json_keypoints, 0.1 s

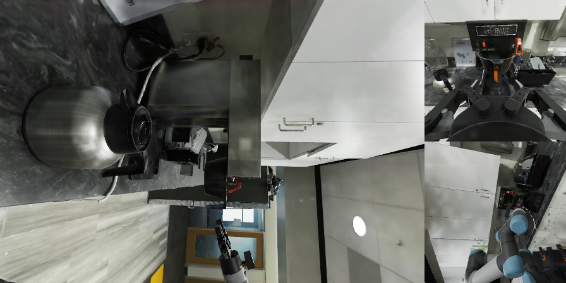R 482 -195 305, 78 52 -34, 55 -83 -1, 85. Camera 186 550 342, 69 -72 -9, 7 -5 100
{"arm": {"points": [387.9, -257.4, 346.0, 452.8, -151.3, 305.0, 510.6, -238.7, 304.4]}}

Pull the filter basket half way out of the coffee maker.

{"arm": {"points": [387.7, -259.0, 348.0, 452.9, -153.1, 306.8, 510.6, -240.7, 306.6]}}
